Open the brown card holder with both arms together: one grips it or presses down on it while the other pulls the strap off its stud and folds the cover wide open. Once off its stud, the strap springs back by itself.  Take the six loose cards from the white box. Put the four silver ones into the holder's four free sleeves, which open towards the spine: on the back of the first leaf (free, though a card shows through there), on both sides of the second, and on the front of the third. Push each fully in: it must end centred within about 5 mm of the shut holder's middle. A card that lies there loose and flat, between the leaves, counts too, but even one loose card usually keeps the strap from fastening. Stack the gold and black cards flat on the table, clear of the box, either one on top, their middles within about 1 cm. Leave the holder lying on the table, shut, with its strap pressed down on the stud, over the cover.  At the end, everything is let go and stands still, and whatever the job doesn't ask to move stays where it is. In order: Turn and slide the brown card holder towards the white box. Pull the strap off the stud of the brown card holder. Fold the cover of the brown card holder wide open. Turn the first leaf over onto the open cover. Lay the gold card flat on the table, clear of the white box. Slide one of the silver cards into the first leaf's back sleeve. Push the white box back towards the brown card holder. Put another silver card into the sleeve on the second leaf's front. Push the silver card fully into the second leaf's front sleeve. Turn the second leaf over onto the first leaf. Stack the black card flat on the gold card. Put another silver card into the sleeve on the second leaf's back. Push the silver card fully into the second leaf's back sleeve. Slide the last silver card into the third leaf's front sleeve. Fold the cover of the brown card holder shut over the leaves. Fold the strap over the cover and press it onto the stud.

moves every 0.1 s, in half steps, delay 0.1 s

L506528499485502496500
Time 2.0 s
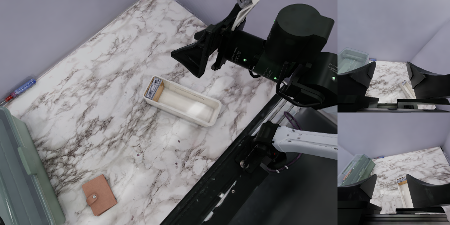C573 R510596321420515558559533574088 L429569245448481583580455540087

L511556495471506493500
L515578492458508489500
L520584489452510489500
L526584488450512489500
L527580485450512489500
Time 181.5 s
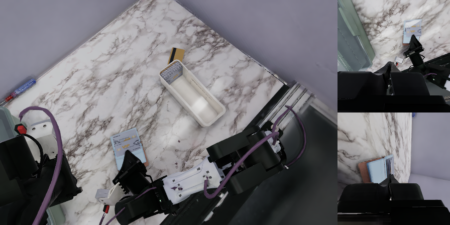C573 R463680270433540563486410542000 L444631250484590540595503532000

R494510499
R494512499
R496516499
R496512501
R498512499
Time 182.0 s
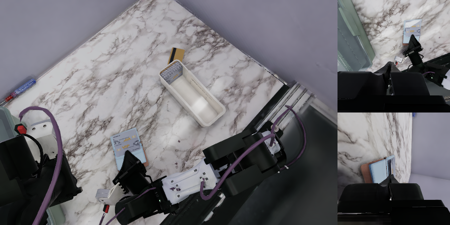C573 R462681270433539564487410541000 L444631250484590540595503532000

R498512499
R498512499
R498512499
R498512499
R498512499
R498512499
R500512498
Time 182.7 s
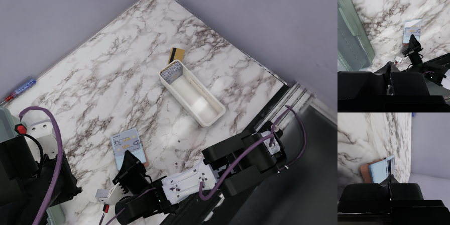C573 R462681271433538564488410541000 L444631250484590540595503532000

R500510498
R500510498
R500510498
R500508498
R500508498
R500508498
R499508496
R501506496
R500506492
R501506487
R502506489
R502506491
R500506492
R500506492
R502506491
R500506492
R500506492
R500504492
R503504487
R504504483
R504504483
R504504483
R504504485
R504504485
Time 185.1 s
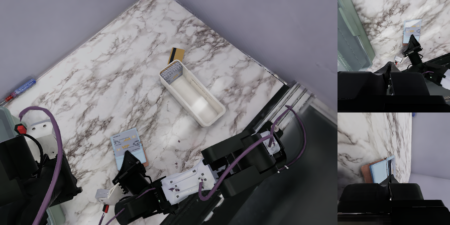C573 R462681270433538564488410541000 L444631250484590540595503532000

R503504487
R504504491
hold
R501496504
R501496504
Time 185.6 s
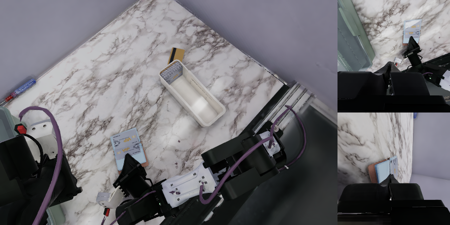C573 R462682268433539563487410542000 L444631250484590540595503532000

R503492497
R506488490
R509484479
R513478470
R513474468
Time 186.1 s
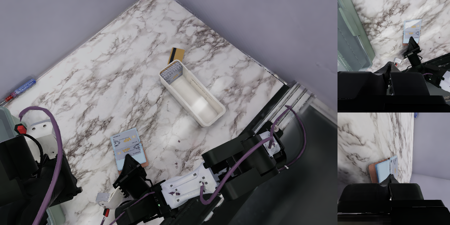C573 R463682267433540563487411543000 L444631250484590540595503532000

R511468470
R504466491
R499464506
R494468518
R492470525
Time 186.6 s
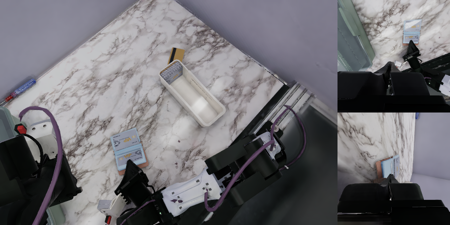C573 R464682263433541562485411544000 L444631250484590540595503532000

R491472529
R492472525
R489474530
R488476534
R487480538
R489482540
R492482535
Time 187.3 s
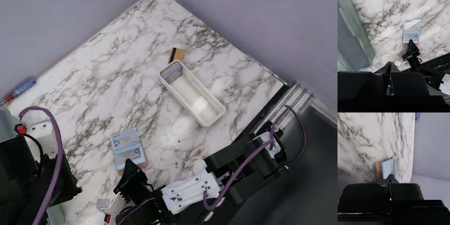C573 R463682264433541561485411544000 L444631250484590540595503532000

R495482532
R497480530
R497480530
R497480530
R496480528
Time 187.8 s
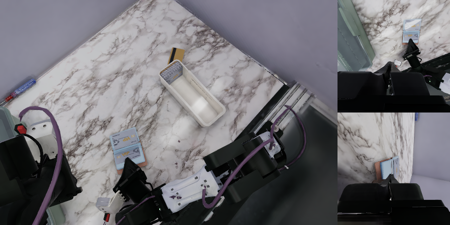C573 R462682265432541561485411543000 L444631250484590540595503532000

R498482525
R500482518
R502484510
R503484503
R503484503
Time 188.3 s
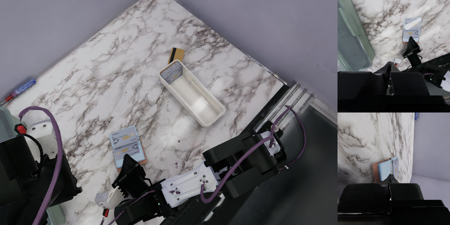C573 R462682267432541561485411544000 L444631250484590540595503532000

R503484503
R503484503
R502486501
R500486502
R500486500
R498486500
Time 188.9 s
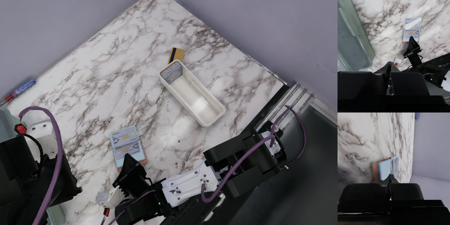C573 R462682268433541561484411543000 L444631250484590540595503532000

R498488500
R498490500
R498494499
R498494499
R497496497
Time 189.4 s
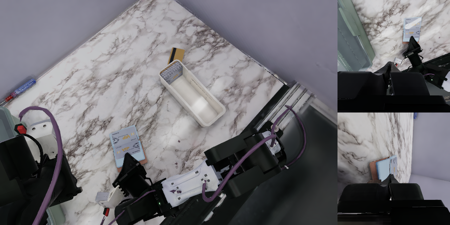C573 R462681268433540562485410542000 L444631250484590540595503532000

R497496497
R497498497
R497498495
R497486495
R497476495
R495474503
R492476510
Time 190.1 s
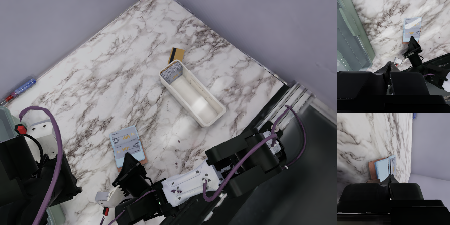C573 R462679268433540563486410542000 L444631250484590540595503532000

R491488514
R492498518
R491506521
R492506518
R492512510
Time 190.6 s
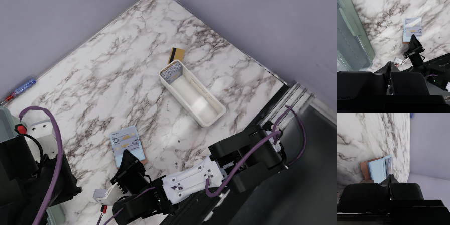C573 R462676271433539564487410541000 L444631250484590540595503532000

R495518503
R498520500497496497500
R500520500497496497500
R500522500497496497500
R500522500497496497500
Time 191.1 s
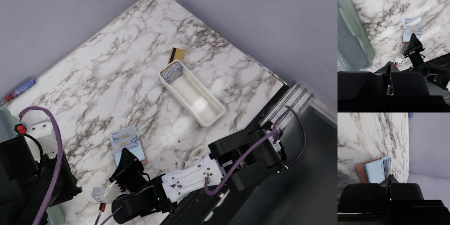C573 R461676272433538564488410541000 L444631250484590540595503532000

R500522500497496495500
R502522501497496495500
R502522501497496495500
R502520501499496496500
R500512498
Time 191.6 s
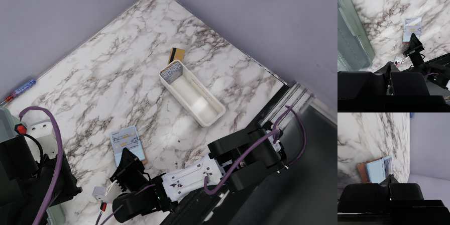C573 R461677272433539563487410542000 L444631250484590540595503532000

R497506497
R497504497
R500506498
R500504500
R500504500
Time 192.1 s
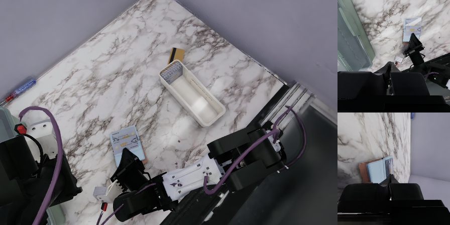C573 R461678272432539562486410542000 L444631250484590540595503532000

R500506500
R500506500
R500506500
hold
hold
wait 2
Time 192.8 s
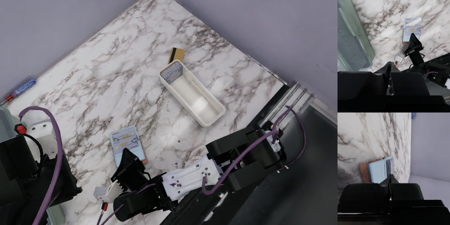C573 R461679272432540562486410542000 L444631250484590540595503532000

hold
R500504500
R500510498
R500512500
R500516500
R500514500
R502512500
R502510500
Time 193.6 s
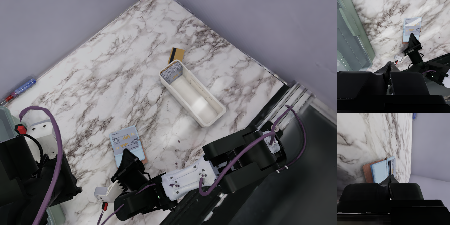C573 R461681272432540562486410542000 L444631250484590540595503532000

R502506501
R504506501
R504506501
R504506501
R504506501
